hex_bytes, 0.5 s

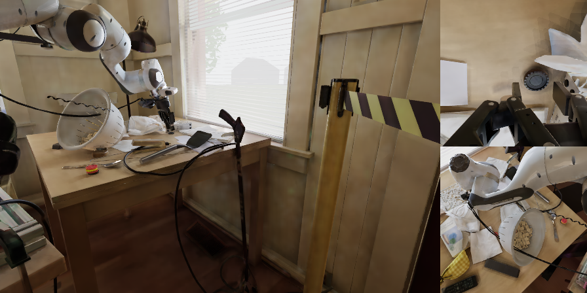R -263 249 1209, 20 97 15, -62 1 79, 43. Camera 283, 0 28 96, 100 0 0

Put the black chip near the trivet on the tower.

8237FD8848078007FE84F
